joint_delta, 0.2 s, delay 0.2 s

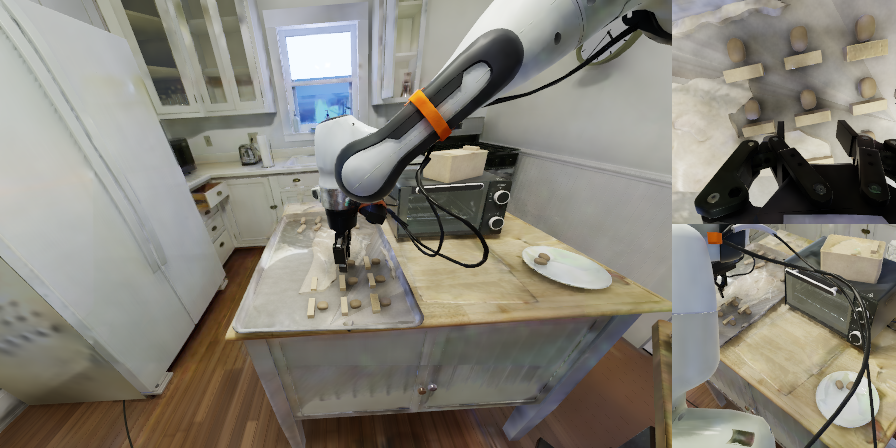R joints 0 39 21 -95 -19 130 -13, 645 202 76, -1 0 -100, -67 75 1, 59. Camera 298 483 428, 71 -53 -47, -63 -78 -7

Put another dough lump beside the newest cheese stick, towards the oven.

R456393478335539573600501
